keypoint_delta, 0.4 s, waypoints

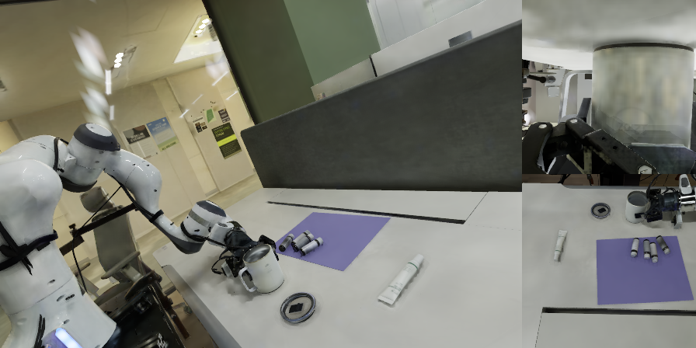R -146 376 653, 47 30 -83, 87 0 49, 89. Camera 429, -8 19 98, 92 39 0

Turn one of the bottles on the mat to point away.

R471470547508501501502509510
